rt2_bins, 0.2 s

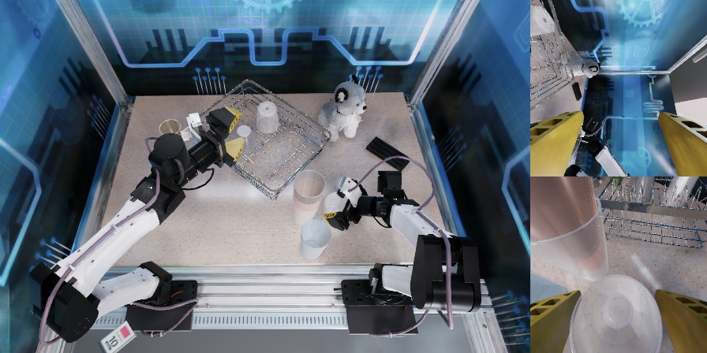R 249 -198 80, 38 70 -60, 88 -48 0, 92. L 303 69 373, 70 -71 -1, 1 0 100, 92. Camera -173 3 961, 51 1 -86, 0 -100 -1

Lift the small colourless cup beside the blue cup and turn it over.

0 128 128 128 128 128 127 62 128 128 128 128 128 128 0
